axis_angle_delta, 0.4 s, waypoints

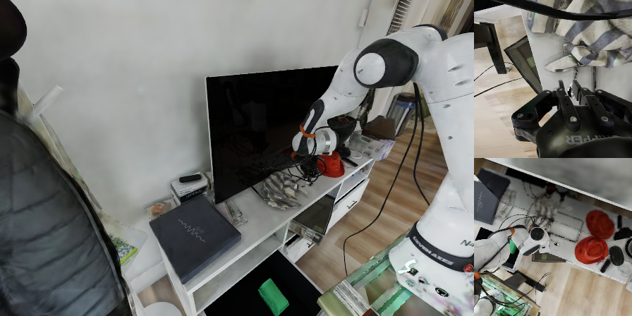R 515 -105 600, -1 -10 -99, 100 -2 -1, 22. Camera -28 632 1222, 75 -41 -52, -47 -88 2

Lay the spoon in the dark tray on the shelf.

position: 3.4 -1.3 -3.1; rotation: -0.10 -0.09 -0.99 2.7; gripper: 2.2
